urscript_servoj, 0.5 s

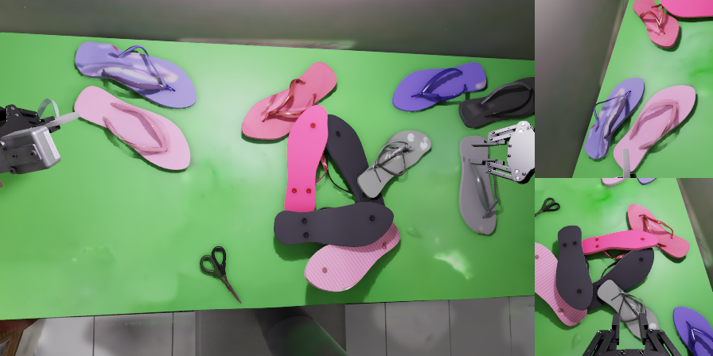R joints 82 79 -92 -105 41 22 60, 381 -223 288, 10 57 -82, 98 -18 -1, 21. L joints -64 89 91 -83 -29 -14 -41, 426 441 210, 48 -39 -79, -88 -29 -39, 6. Camera 302 203 848, 7 -15 -99, -1 -99 15
servoj([1.4373, 1.3851, -1.6018, -1.8243, 0.7177, 0.3899, 1.0447]) # right
rq_move(179) # right
servoj([-1.1117, 1.5463, 1.5833, -1.4565, -0.5000, -0.2449, -0.7122]) # left
rq_move(234) # left

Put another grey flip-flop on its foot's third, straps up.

rq_move(175) # right
servoj([-0.9981, 1.5297, 1.6857, -1.3455, -0.1355, -0.5274, -0.2162]) # left
rq_move(255) # left
